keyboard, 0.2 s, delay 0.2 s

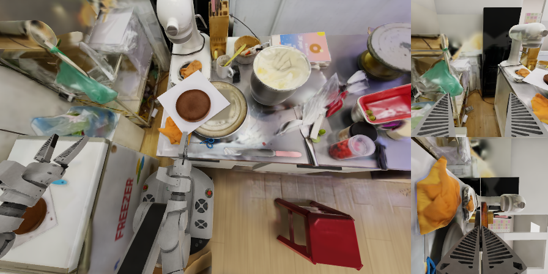R -144 616 201, 8 2 100, 0 -100 2, 2. L -559 491 162, 7 35 93, 100 0 -8, 119. Camera 731, -8 95 29, 100 9 0

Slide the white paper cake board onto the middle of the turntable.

R> d13 s5 x2 L> x1
